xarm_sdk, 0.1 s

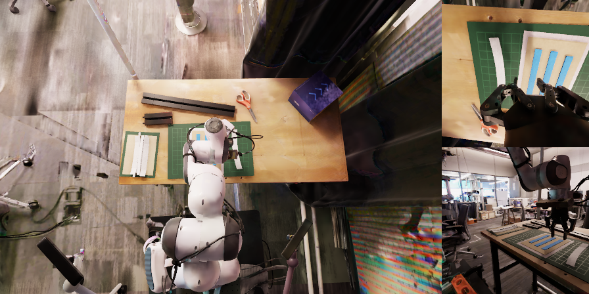R 529 -62 57, -1 -3 -100, -4 100 -2, 50. Camera 225 -60 1308, 24 -1 -97, -3 -100 0
arm.set_servo_cartesian([529.2, -61.7, 56.6, -178.6, -0.9, -177.5])
arm.set_gripper_position(486)

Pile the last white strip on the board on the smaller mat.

arm.set_servo_cartesian([525.4, -93.3, 58.4, -180.0, -0.3, -176.1])
arm.set_gripper_position(489)
